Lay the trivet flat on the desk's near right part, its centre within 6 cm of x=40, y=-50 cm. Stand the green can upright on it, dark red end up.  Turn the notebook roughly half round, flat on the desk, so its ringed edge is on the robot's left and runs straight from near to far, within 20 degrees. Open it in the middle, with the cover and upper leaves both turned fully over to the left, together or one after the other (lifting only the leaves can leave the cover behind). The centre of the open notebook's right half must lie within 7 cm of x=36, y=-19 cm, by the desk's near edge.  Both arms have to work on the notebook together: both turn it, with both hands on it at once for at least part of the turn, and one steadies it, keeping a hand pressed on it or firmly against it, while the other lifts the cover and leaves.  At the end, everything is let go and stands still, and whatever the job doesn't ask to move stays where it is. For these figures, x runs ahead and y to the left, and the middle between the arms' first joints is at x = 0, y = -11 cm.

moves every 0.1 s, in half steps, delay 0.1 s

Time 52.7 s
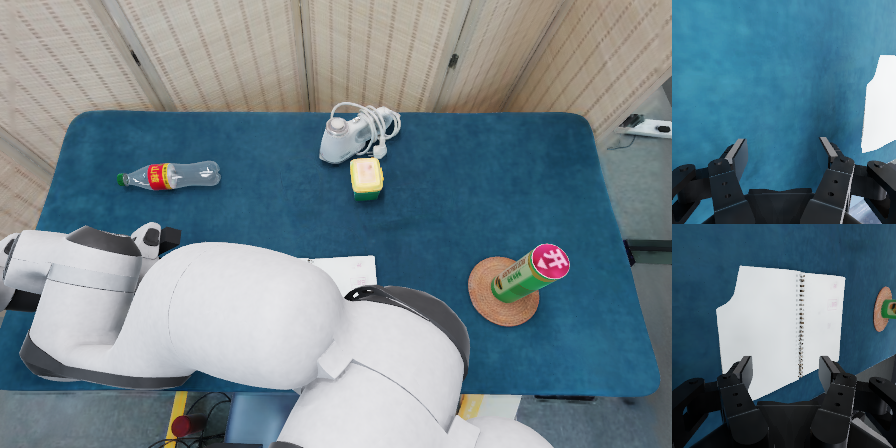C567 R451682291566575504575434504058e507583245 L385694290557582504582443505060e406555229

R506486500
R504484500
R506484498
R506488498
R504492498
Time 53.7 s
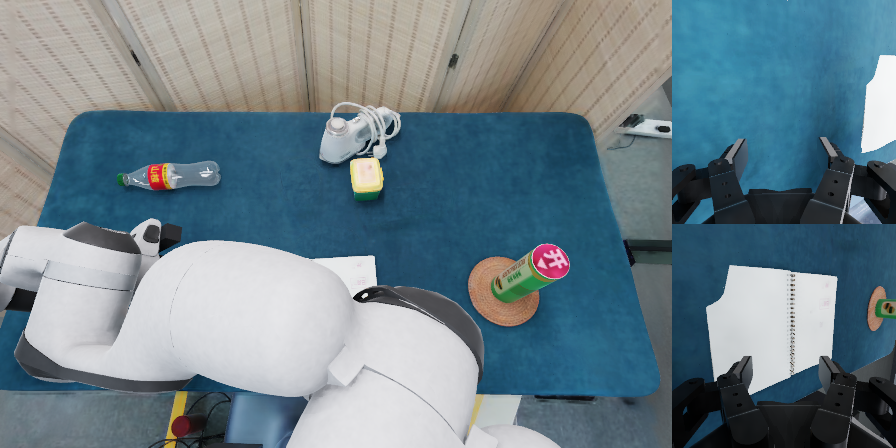C567 R453678291566575504575434504058e509580244 L385694290557582504582443505060e406555229

hold
hold
hold
hold
hold
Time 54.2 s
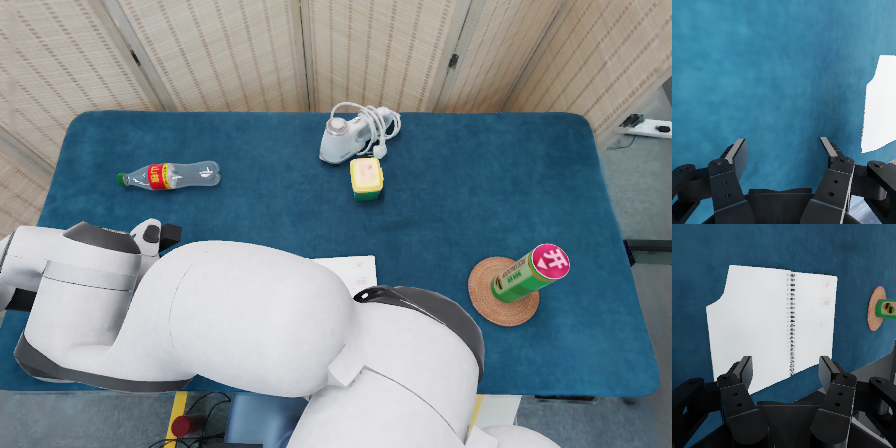C567 R453678291566575504575434504058e509580244 L385694290557582504582443505060e406555229

hold
hold
hold
hold
hold
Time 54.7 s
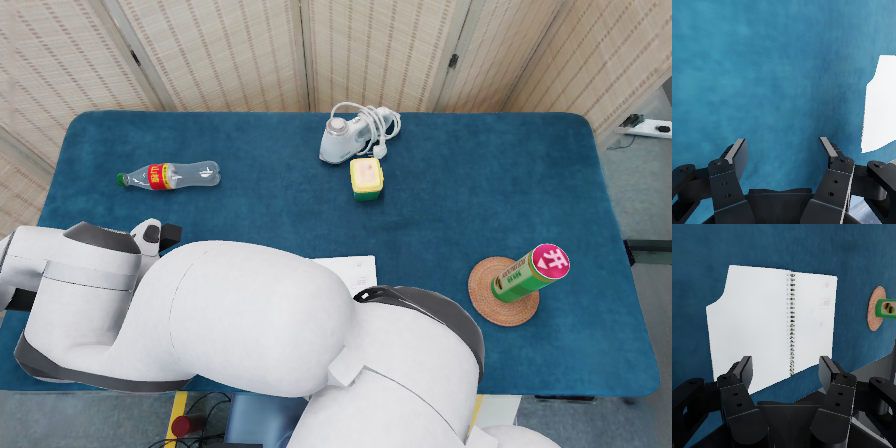C567 R453678291566575504575434504058e509580244 L385694290557582504582443505060e406555229

done
